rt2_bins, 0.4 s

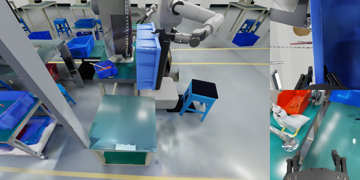R 263 -430 156, 75 32 -58, 40 -92 1, 72. L 175 430 337, 96 -27 1, 0 -3 -100, 25. Camera 276 1208 622, 1 -70 -71, -100 -2 0

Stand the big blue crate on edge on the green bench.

0 128 128 128 128 128 128 0 128 128 128 128 126 128 29
